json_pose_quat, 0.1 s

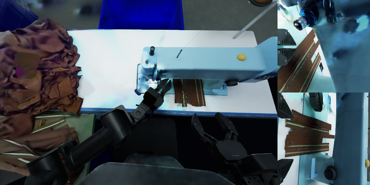R 167 -243 76, 86 7 -51, 8 -100 0, 89. L 324 -100 30, 75 -56 -34, -60 -80 0, 6. Camera 147 27 522, 23 4 -97, 3 -100 -4
{"right": {"position": [0.167, -0.243, 0.076], "rotation": [0.021, -0.869, -0.036, -0.493], "gripper": 0.089}, "left": {"position": [0.324, -0.100, 0.030], "rotation": [0.181, 0.777, -0.260, 0.544], "gripper": 0.006}}

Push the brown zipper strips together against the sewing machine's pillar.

{"right": {"rotation": [0.021, -0.869, -0.036, -0.494], "gripper": 0.090}, "left": {"position": [0.316, -0.090, 0.033], "rotation": [0.186, 0.775, -0.266, 0.542], "gripper": 0.015}}
